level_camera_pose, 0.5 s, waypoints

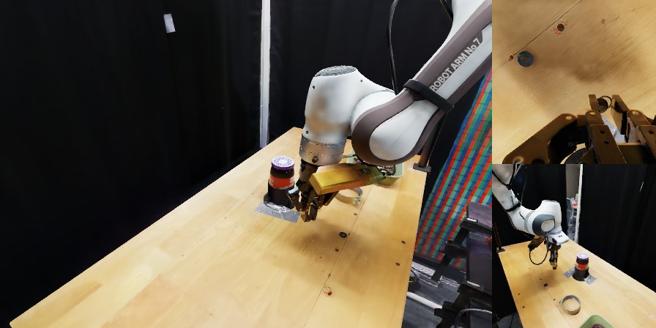R 153 422 481, -2 100 3, -96 -1 -29, 20. Camera 484, 0 50 87, 100 1 0
R538606370498600503404499471020

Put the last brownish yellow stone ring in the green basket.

R572598411500600501405500470000
